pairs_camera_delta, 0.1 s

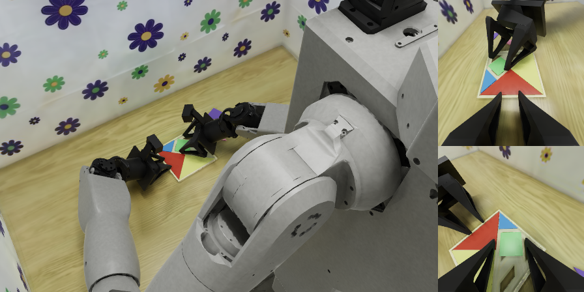R -94 -9 1293, -79 29 55, 16 -76 63, 54. L -149 49 1257, 64 -10 76, 59 70 -40, 30. Camera 1068, 0 -58 -81

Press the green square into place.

R: position x=-2 y=-1 z=+0 rotation rx=-2.1 ry=-0.4 rz=+0.4 grip=-33 | L: position x=+1 y=+2 z=+1 rotation rx=-0.5 ry=-0.1 rz=-0.3 grip=+1
